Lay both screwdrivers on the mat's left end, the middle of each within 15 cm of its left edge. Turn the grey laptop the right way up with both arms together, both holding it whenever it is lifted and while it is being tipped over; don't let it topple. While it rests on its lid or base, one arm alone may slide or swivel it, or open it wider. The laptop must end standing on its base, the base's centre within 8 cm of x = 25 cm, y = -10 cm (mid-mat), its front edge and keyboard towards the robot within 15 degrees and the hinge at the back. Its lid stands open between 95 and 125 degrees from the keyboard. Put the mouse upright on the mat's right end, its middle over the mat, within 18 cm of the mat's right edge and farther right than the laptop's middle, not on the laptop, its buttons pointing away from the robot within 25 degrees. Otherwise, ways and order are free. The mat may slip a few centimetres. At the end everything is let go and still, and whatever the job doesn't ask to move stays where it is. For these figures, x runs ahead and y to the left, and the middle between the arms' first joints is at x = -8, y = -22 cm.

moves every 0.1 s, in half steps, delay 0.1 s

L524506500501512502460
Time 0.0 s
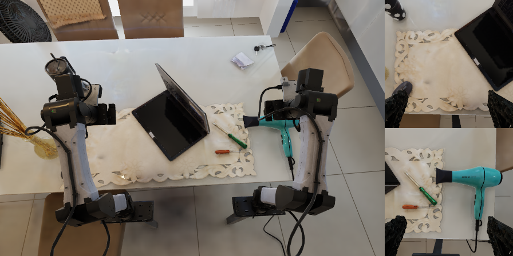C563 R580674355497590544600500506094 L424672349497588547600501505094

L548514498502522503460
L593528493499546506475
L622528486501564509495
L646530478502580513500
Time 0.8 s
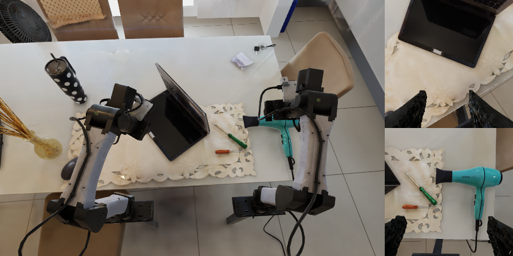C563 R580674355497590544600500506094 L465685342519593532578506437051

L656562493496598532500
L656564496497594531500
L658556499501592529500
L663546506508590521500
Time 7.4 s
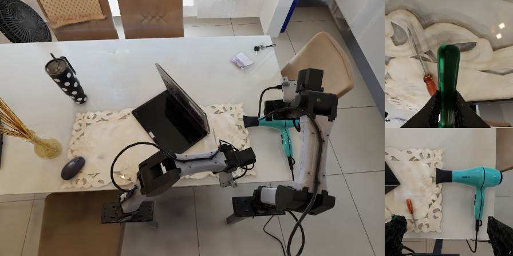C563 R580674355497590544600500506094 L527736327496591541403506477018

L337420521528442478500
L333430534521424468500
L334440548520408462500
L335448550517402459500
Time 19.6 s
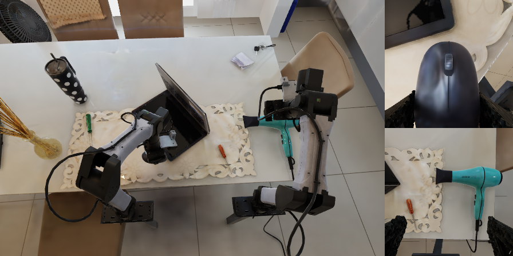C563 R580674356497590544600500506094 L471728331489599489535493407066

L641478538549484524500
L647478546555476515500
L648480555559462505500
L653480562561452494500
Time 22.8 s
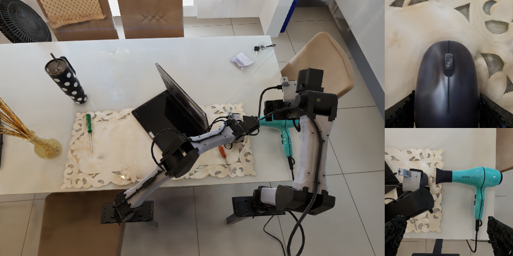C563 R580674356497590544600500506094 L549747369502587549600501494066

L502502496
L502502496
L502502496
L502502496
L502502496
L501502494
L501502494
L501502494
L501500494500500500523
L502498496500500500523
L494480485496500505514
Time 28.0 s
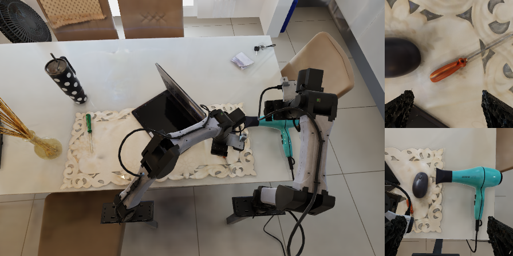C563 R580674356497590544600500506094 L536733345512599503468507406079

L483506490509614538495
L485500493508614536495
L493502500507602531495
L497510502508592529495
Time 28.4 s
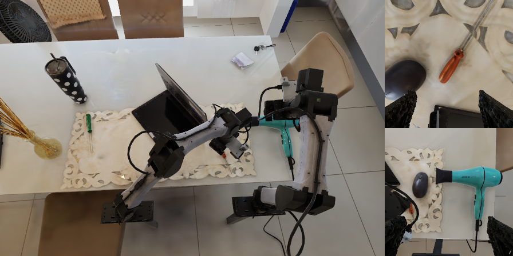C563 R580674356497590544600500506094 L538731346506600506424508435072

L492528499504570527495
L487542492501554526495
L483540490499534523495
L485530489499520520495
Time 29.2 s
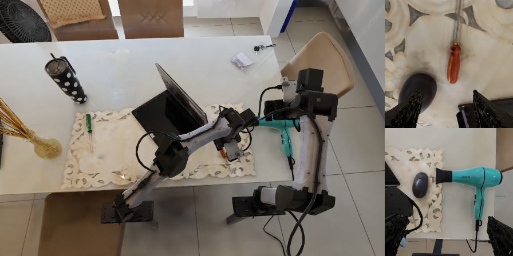C563 R580674356497590544600500506094 L539734348501600508407504463059

L489516488499504513495
L490508492499502508495
L492500499501500504495
L494498502
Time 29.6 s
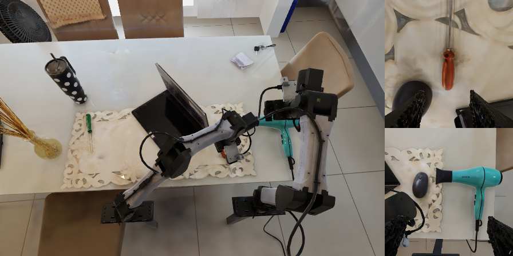C563 R580674356497590544600500506094 L538736346496600507406499465052

L497498502
hold
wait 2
L499516506499500498495
L497534510499502498495
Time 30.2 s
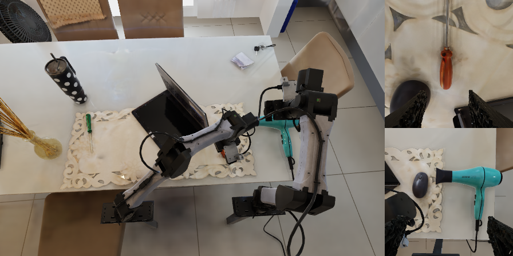C563 R580674356497590544600500506094 L537736346495600507406498465049

L497554510499502498495
L500566514500502497495
L508558519503502493495
L512552521504500492495
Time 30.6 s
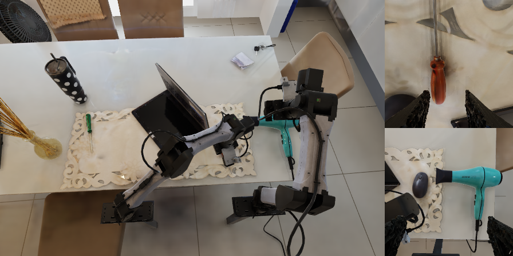C563 R580674356497590544600500506094 L536744345493600506406495466042

L510544518504500492495
L509540516503500493495
L506530513501500494495
L508522514502500496495
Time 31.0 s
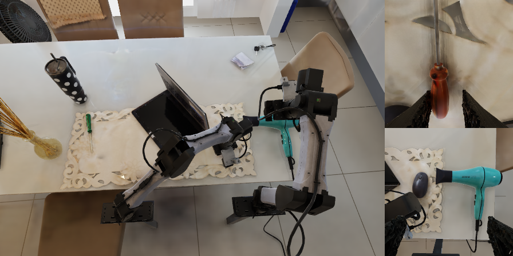C563 R580674356497590544600500506094 L536748346495600507406497467035

L504520512502498496495
L502520510500498497495
L502518510500498497495
L501518509500498497495
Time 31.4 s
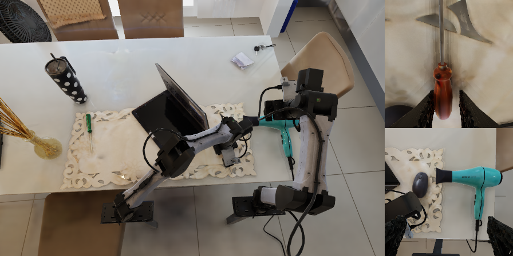C563 R580674356497590544600500506094 L537748346495600507406498467028

L500516507500498497495
L499518506500500500495
L496516505500500500495
L495516503498500501495
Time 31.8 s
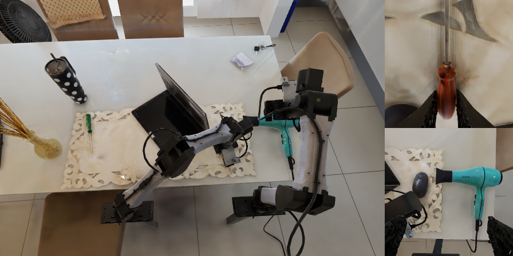C563 R580674356497590544600500506094 L538748347496600508406499467022

L495512503498498501495
L494510502498498501495
L481488491496496505495
L472466481494494509495
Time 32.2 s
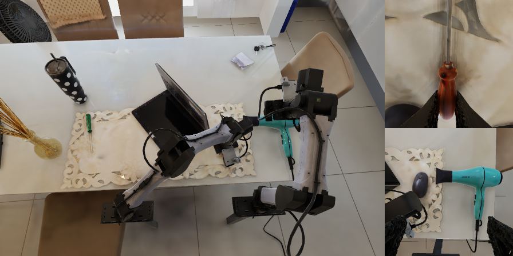C563 R580674356497590544600500506094 L538748347497600508406500467019

L456434475499480506507
L441402471502466503500
L390386462503448505500
L365370468511436502500
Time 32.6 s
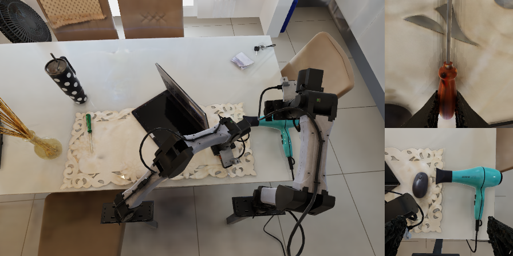C563 R580674356497590544600500506094 L530745343491599506410495457019

L337378470513426501500
L332396476516420501500
L330422477513412501500
L332442476511408502500
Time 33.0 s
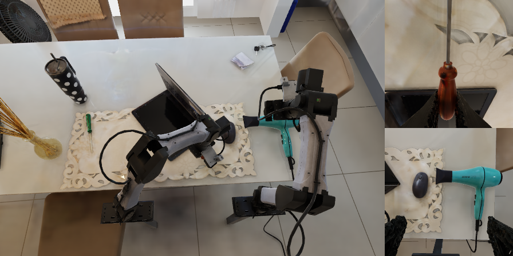C563 R580674356497590544600500506094 L502733338484599504432492427019

L336452478512402499500
L337456480512396496500
L345460481514392495500
L355464484513392494500
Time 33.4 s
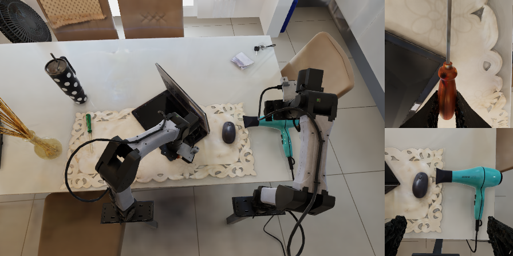C563 R580674356497590544600500506094 L473731335481598496478492403019

L368472482513392494500
L375478482511392495500
L386482480511392492500
L394484481511392492500
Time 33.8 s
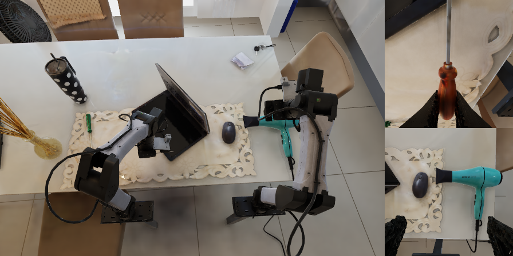C563 R580674356497590544600500506094 L448730333483598489534495406019

L401486481514394492500
L405486483517394493500
L407490482518394495500
L405490486518392495500
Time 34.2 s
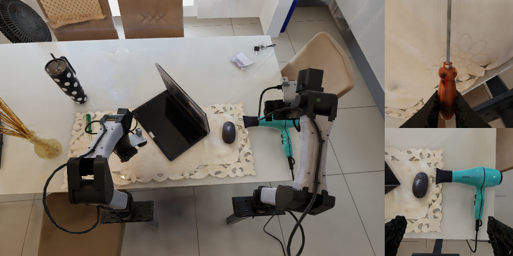C563 R580674356497590544600500506094 L429732328491598483580497440019

L406492488519392496500
L403496490519394499500
L400502487518394502500
L398510486516394501500
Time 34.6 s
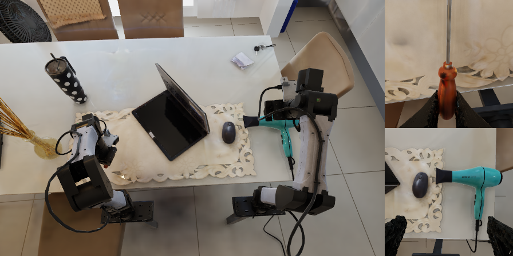C563 R580674356497590544600500506094 L412733324498599485599500487019

L401516491516402501500
L404518496515412504500
L420518512517432507500
L432520521519446509500
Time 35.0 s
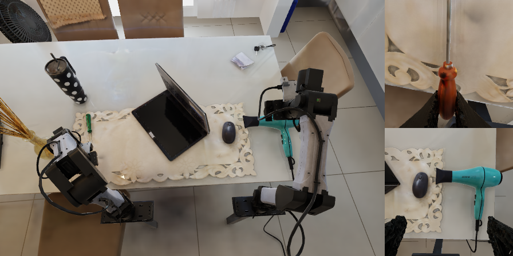C563 R580674356497590544600500506094 L396740317506599485591501541019

L453522530519468509500
L471528532516482509500
L491528526512490504500
L508530514506494498500
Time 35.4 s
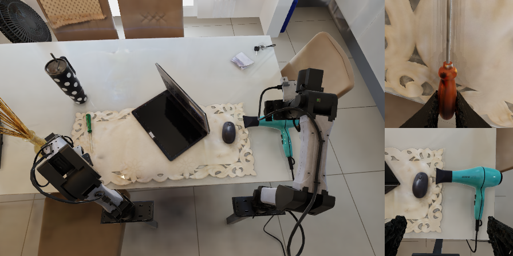C563 R580674356497590544600500506094 L390747318504599489586502551019

L506516513506494498500
L504502517507496500500
L501498516507496500500
L501498516507496500500
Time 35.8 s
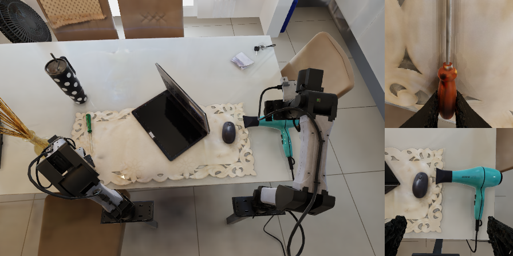C563 R580674356497590544600500506094 L391749317505599488585502552019

L503498515507496500500
L501496516507496500500
L503498515507496500500
L503496515507498500500
L502498513507498500500
L501496509
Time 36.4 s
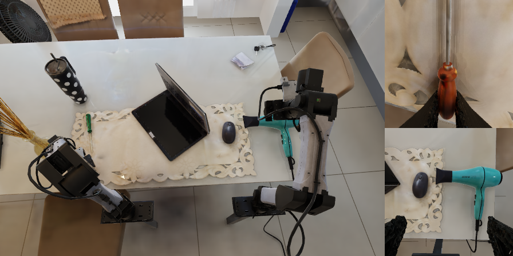C563 R580674356497590544600500506094 L391749318506599489584501554019

L501496509
L500496507
L500496507
L499496506
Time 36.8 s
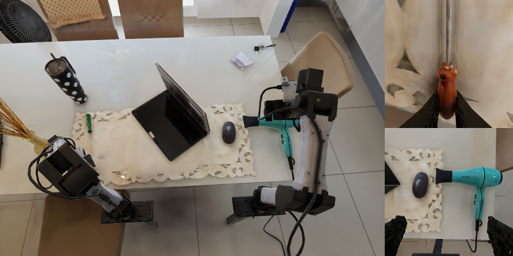C563 R580674356497590544600500506094 L391749318506599490584501554019

L499496506
hold
hold
hold
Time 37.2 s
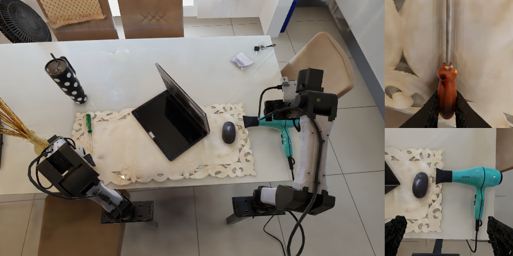C563 R580674356497590544600500506094 L392749319507599492584499554019

hold
L498498497
L498498497
L498498497
L498498497
L498498497
L498496497497500502531
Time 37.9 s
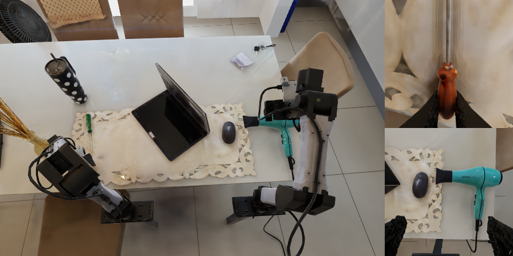C563 R580674356497590544600500506094 L391749319506600493584499554019

L498494497497500502531
L508472487493498497518
L517448479488494494500
L533416499492490499500
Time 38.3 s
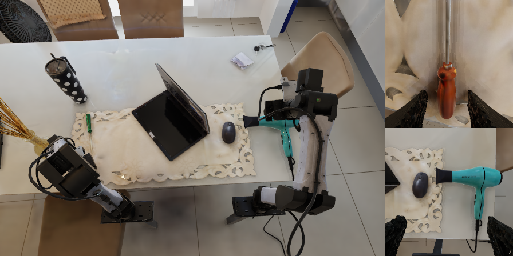C563 R580674356497590544600500506094 L392747319506600493584499555049

L544392525496486505500
L572386557502492510500
L593390574504496509500
L609400580507498507500
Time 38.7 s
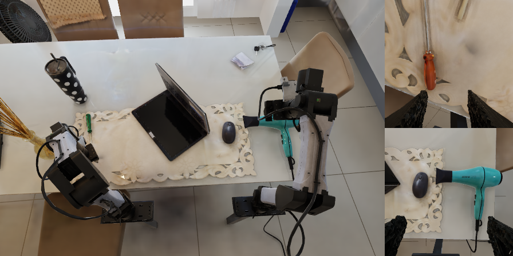C563 R580674356497590544600500506094 L400731330499600499585502553049

L611404581509496506500
L608406581515492507500
L606406585519490506500
L607406584522488507500
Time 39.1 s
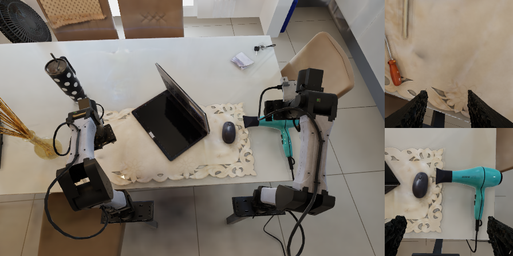C563 R580674356497590544600500506094 L420717347496599511588499547049

L608408585525486504500
L607414584525482504500
L603424584522480504500
L601436585518476502500
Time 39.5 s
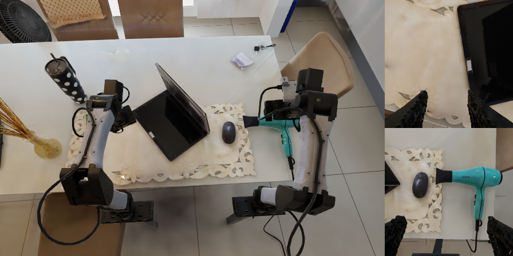C563 R580674356497590544600500506094 L442701362497596529589489545049

L602442587517474503500
L602446587516472501500
L604448586516470501500
L601456585516468501500
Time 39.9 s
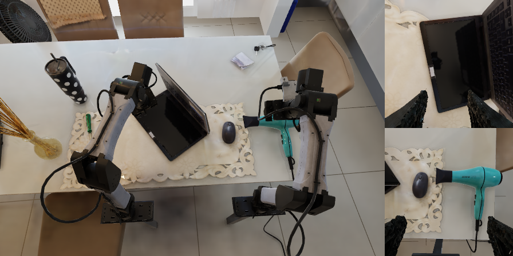C563 R580674356497590544600500506094 L463690376500592540586480547049

L600462584514468500500
L589474582518468497500
L579482579518468495500
L552506557512472496500
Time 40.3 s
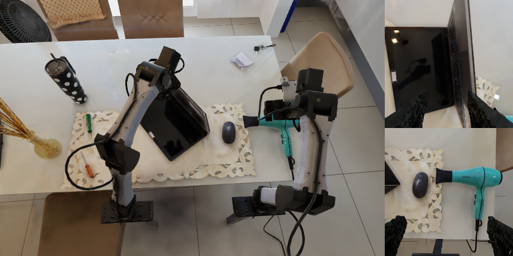C563 R580674356497590544600500506094 L483682390502587550579468552049

L534522542509476499500
L508530521503480505500
L499522520505486507500
L496522522503488508500
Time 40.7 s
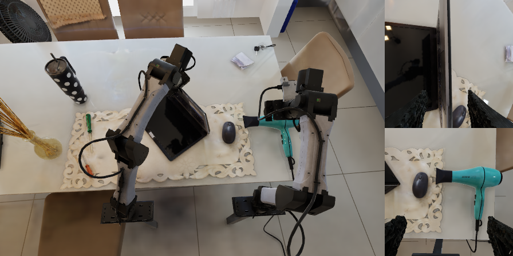C563 R580674356497590544600500506094 L488683392501585552574464556049

L496520522503492508500
L496516522503492508500
L498518521503492508500
L498514518503494508500
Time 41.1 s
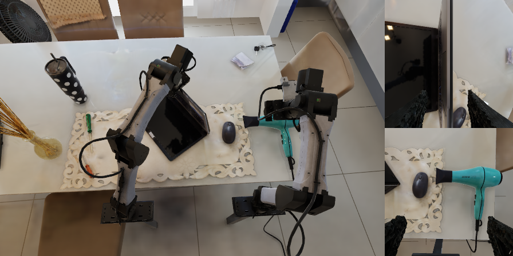C563 R580674356497590544600500506094 L487685394499586552574466558049

L499504513503496505500
L501492509
L499488506
L500494500
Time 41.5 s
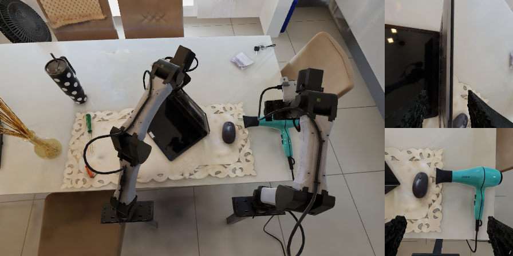C563 R580674356497590544600500506094 L487685395496584553573466559049

hold
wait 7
L503520500497500507496
L506536501496498515500
L510554503496496525500
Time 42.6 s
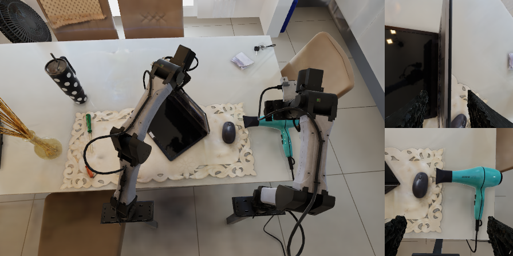C563 R580674356497590544600500506094 L488685395495584554574467559046

L509570506495494531500
L502568506495492531500
L495556506495492528500
L488534504498492521500
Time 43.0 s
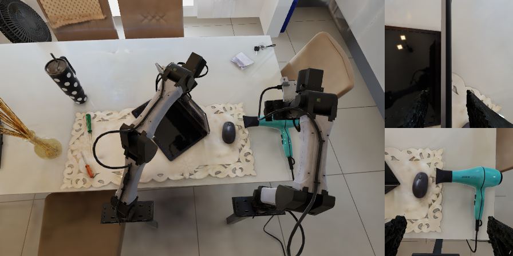C563 R580674356497590544600500506094 L491695396484584551577478560046

L485520503499494516500
L484504499500496510500
L486498498499496508500
L488500496497496507500
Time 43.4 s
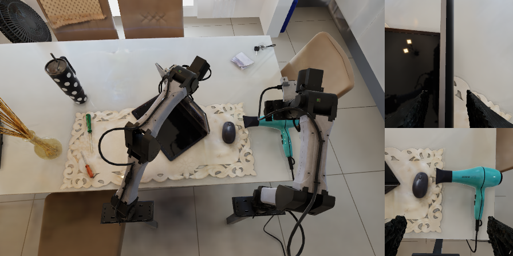C563 R580674356497590544600500506094 L491697397479583551577481561046

L488500496497498507500
L487504492497498507500
L490502492496498505500
L490504492496498505500
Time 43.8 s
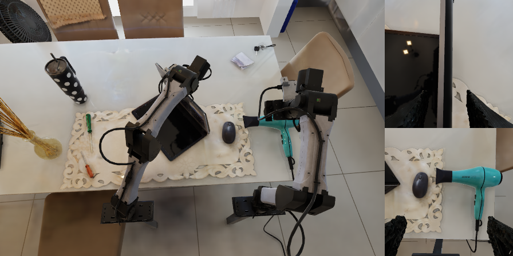C563 R580674356497590544600500506094 L490697397478583552576481562046

L493504493
hold
hold
hold
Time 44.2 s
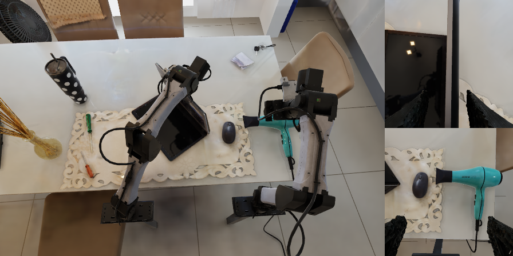C563 R580674356497590544600500506094 L489697396476583550576484562046

hold
R500500500500500500466 L501500502500500500460
R500500500500500500466 L501498502502502499460
R500500500500500500482 L501498502502502499475
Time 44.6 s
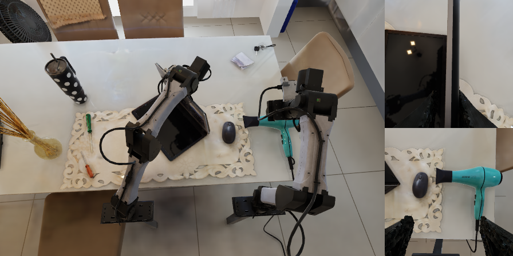C563 R580674356497590544600500506061 L490698397477583551576483563014

L498500497498502501487
L497500495498502501487
L498500497498502501487
L502496496498518504490
L505494494496536508490
L507482485493558515490
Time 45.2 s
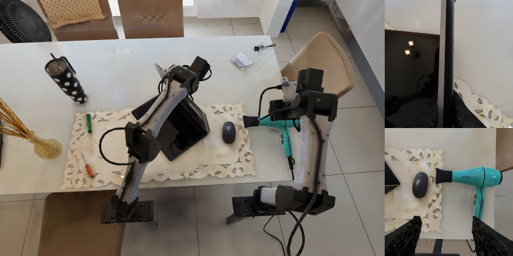C563 R580674356497590544600500506060 L490698397478582552577482561013

L506472474488576521490
L509462467492588523490
L510452459494596523490
L503456444496598522490
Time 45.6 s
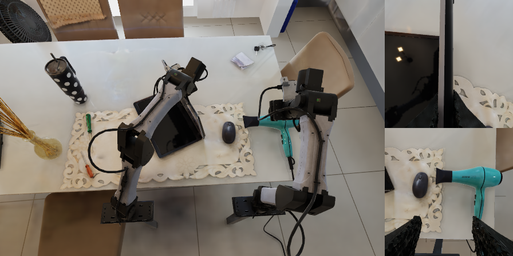C563 R580674356497590544600500506060 L491697396490582556592486537013

L496458439499600523490
L491460435501594516490
L488462438501588509490
L488462440502582503490
